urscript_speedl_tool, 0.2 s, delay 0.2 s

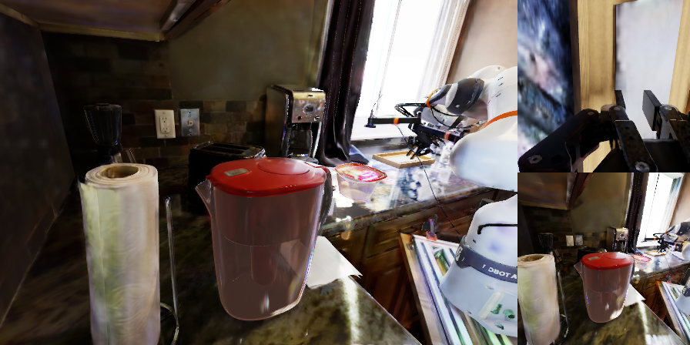R 817 358 1255, -16 91 37, -39 -41 82, 24. Camera 402, 2 36 93, 100 -5 0

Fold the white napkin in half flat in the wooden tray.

speedl(in_tool([0.033, 0.040, -0.194, -0.04, -0.01, 0.00]), a=5)
rq_move(33)
